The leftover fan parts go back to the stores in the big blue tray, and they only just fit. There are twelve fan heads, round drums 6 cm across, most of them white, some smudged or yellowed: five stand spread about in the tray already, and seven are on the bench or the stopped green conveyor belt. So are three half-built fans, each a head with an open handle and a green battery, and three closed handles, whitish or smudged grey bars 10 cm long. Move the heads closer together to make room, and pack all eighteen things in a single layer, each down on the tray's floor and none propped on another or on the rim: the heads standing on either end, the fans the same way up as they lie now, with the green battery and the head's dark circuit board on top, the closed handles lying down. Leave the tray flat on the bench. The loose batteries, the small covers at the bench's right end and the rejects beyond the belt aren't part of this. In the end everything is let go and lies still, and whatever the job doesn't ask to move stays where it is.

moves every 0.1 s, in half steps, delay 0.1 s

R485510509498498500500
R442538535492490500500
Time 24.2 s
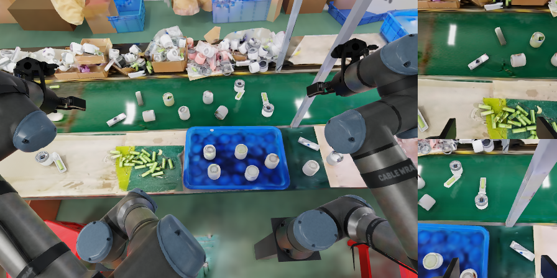C559 R589640375496587549600500508087 L386640362496588548600500507088

R376582565482480499500
R298638588470468498500
R319624575474472498500
R263672572466466496500
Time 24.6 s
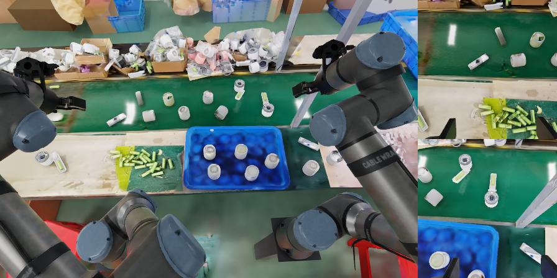C559 R573650384493591541599501517087 L386640362496588548600500507088

R317634547474474496500
R262684532468466492500
R315644517474474494500
R264698492469466490500
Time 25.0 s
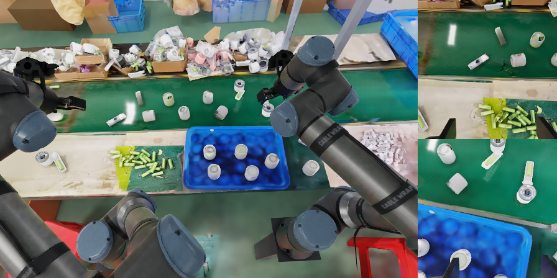C559 R548669390490595528596501529087 L386640362496588548600500507088

R319654485474474492500
R280702455469468486500
R334658458477476489500
R310694429473470484500
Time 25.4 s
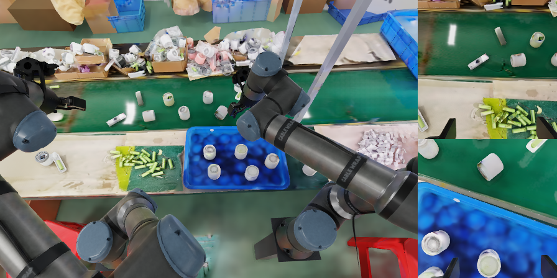C559 R524690387492598516592501540087 L386640362496588548600500507088

R359650440481478489500
R351672417477474487500
R361670408479476485500
R385650415481478487500
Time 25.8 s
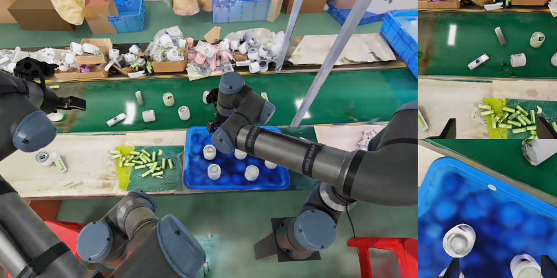C559 R505709379496600506587501549087 L386640362496588548600500507088

R418610435487484489500
R450568457492490494500
R473536476496494496500
R487518487
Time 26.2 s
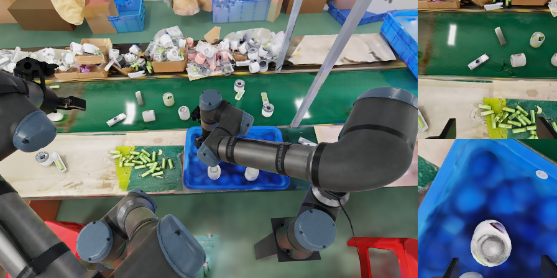C559 R496722372500600500584500555087 L386640362496588548600500507088

R494508494
R496504498
hold
hold
